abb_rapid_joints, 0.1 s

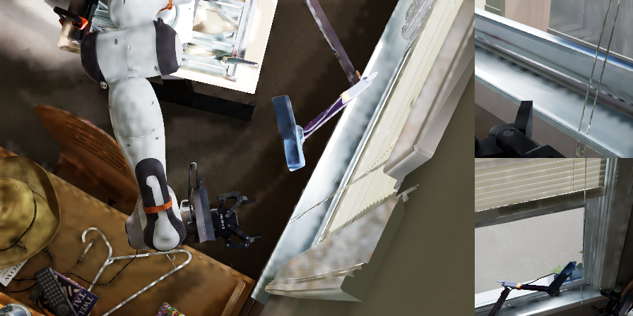R joints 11 39 8 -104 74 100 34, 487 421 184, -39 90 -22, 91 41 8, 88. Camera 659 406 1932, -17 -5 -98, -26 97 0
MoveAbsJ [11.3,38.5,7.9,-103.8,74.4,99.9,33.5], vmax, fine, tool0;
g_MoveTo 87.8;

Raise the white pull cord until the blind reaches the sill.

MoveAbsJ [11.3,40.2,8.8,-103.7,77.2,100.7,33.8], vmax, fine, tool0;
